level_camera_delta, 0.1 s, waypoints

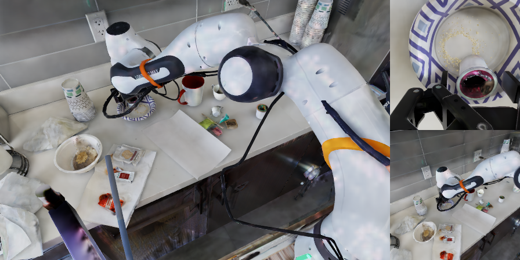R -254 708 728, -9 99 15, -85 0 -53, 71. Camera 747, 0 78 63, 100 0 0

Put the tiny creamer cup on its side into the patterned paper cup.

R501462501500500500498
